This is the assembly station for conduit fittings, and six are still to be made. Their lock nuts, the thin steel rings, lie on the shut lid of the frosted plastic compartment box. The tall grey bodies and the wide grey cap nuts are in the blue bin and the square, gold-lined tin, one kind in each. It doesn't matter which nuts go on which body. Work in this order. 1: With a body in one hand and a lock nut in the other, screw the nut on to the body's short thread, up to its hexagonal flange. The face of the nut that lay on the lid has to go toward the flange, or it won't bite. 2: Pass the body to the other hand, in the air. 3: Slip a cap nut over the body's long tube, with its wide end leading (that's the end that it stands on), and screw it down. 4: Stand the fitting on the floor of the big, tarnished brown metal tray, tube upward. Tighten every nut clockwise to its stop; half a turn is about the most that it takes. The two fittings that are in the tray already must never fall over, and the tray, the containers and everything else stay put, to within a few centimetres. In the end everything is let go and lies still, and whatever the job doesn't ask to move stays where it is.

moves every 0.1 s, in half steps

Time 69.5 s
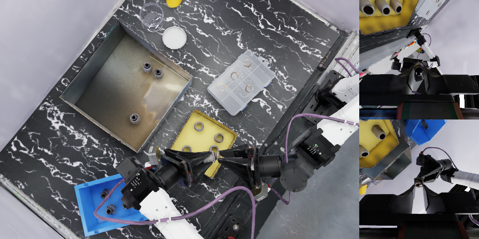C582 R531701251407537496477435427025 L524704253570548552482441579027

R496500501494504499490
R497500503487506499490
R497504505473512500490
R498506509463518498490
R498510511456520498490
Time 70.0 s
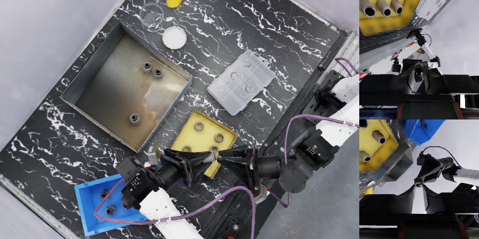C582 R531701251407537496474428435025 L524704253570549552482441579027

R501512512454520498490
R503514514456520498490 L502496500
R505516513458518497490 L502496500
R505516511467516497490 L502496500
R505518511472514496490 L502496500
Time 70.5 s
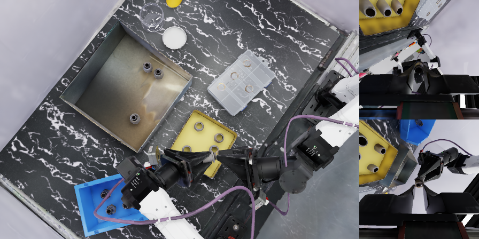C582 R530702251407535495470415456025 L524704253570549552482441579027

R505518511483510496490 L502496500
R505518511488508494490 L502496500
R505518511495506495490 L502496500
R505516511497506495490 L502496500
R505516511499504494490 L502496500
